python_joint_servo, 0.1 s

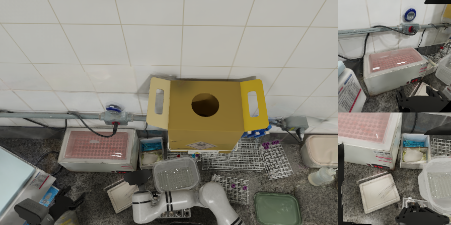R joints 121 112 -125 -62 -102 -92 265, 252 154 119, 25 6 -97, 22 -98 0, 12. L joints 23 -80 18 103 74 107 -144, 228 425 238, 75 -29 -60, -34 -94 3, 62. Camera 71 39 1200, 48 3 -88, 4 -100 -1
right.servo_j([2.118, 1.953, -2.190, -1.076, -1.776, -1.607, 4.632])
right.gripper.move(0.012)
left.servo_j([0.406, -1.403, 0.308, 1.790, 1.292, 1.873, -2.512])
left.gripper.move(0.062)

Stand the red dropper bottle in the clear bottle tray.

right.servo_j([2.103, 1.968, -2.203, -1.087, -1.789, -1.592, 4.645])
right.gripper.move(0.000)
